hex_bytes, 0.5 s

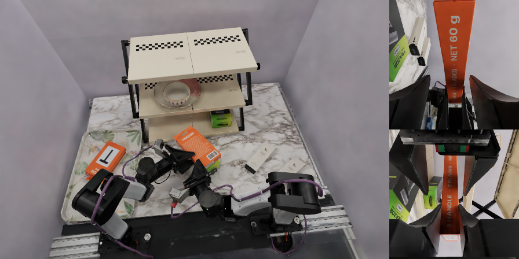R -6 794 361, -45 8 89, -6 -100 6, 21. L -31 806 399, 80 2 60, -4 -100 8, 59. Camera 962, -2 83 55, 100 2 0

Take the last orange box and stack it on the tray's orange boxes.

7F67F58088097FA7FCFFF8068068017F980D7FCFFF
